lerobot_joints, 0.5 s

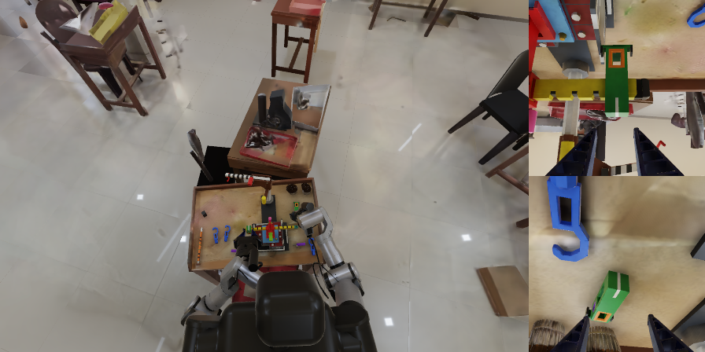R joints -43 -18 13 -74 -21 74 98, 540 -160 62, 37 7 -93, -24 97 -2, 48. L joints -20 18 -35 -135 -12 96 -133, 406 100 195, 71 -1 -71, -1 100 -2, 32. Camera 51 19 1338, 50 -1 -87, -4 -100 -2
{"right_j1.pos": -43.4, "right_j2.pos": -18.1, "right_j3.pos": 13.4, "right_j4.pos": -73.7, "right_j5.pos": -20.8, "right_j6.pos": 74.3, "right_j7.pos": 97.6, "right_grip.pos": 47, "left_j1.pos": -19.6, "left_j2.pos": 18.3, "left_j3.pos": -34.9, "left_j4.pos": -135.1, "left_j5.pos": -12.2, "left_j6.pos": 96.3, "left_j7.pos": -132.8, "left_grip.pos": 31}

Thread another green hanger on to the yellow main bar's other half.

{"right_j1.pos": -43.1, "right_j2.pos": -18.1, "right_j3.pos": 12.8, "right_j4.pos": -73.3, "right_j5.pos": -21.4, "right_j6.pos": 74.2, "right_j7.pos": 98.0, "right_grip.pos": 46, "left_j1.pos": -19.6, "left_j2.pos": 18.3, "left_j3.pos": -34.9, "left_j4.pos": -135.1, "left_j5.pos": -12.2, "left_j6.pos": 96.3, "left_j7.pos": -132.8, "left_grip.pos": 32}
